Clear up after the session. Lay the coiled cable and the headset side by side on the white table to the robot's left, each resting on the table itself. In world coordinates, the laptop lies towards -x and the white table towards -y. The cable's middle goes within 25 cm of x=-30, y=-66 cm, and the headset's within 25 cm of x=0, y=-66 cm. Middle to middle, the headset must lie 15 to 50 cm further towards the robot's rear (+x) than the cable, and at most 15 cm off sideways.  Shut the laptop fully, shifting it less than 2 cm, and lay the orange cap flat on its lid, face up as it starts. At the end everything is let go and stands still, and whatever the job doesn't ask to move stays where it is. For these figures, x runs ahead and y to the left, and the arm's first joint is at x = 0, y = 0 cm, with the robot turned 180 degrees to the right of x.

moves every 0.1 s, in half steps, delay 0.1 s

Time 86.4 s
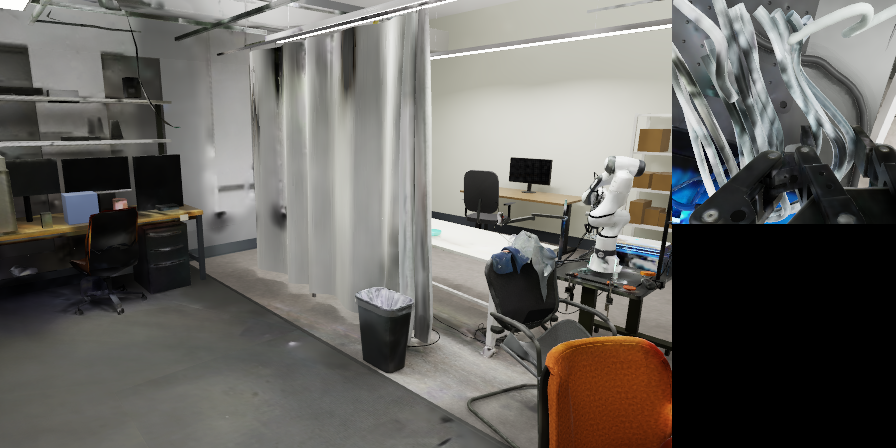C513 R951698999489598486419499558033e936566950

R500476500
R503484491496504499490
R503486491496504499490
R503486491496504499490
R504486493
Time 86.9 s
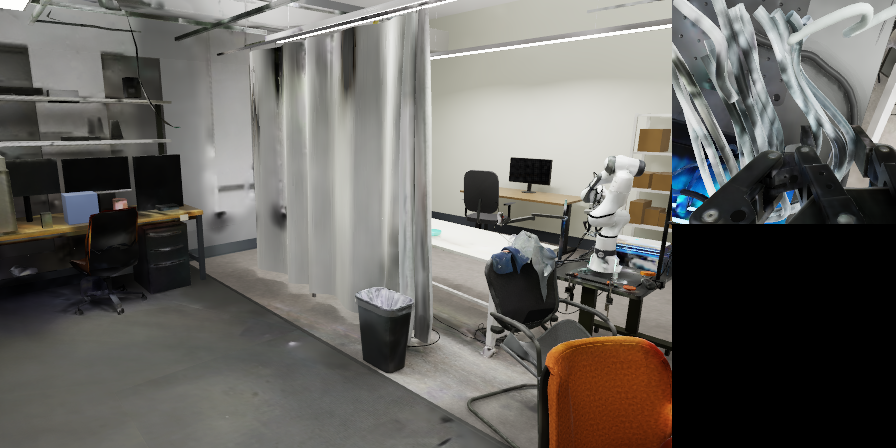C513 R950697999489598485419500558033e936566950

R503488494
R503492497
R503496497
R504500498
R504502498
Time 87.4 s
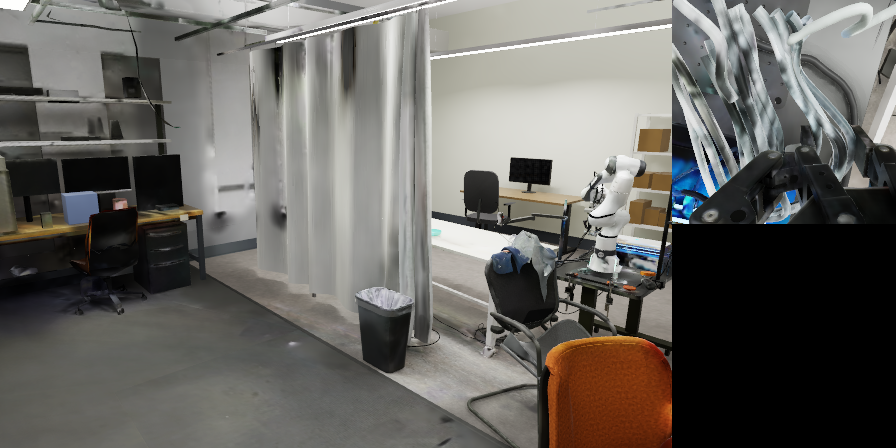C513 R950695999489598485420500560033e936566949

R503502497
hold
hold
hold
hold
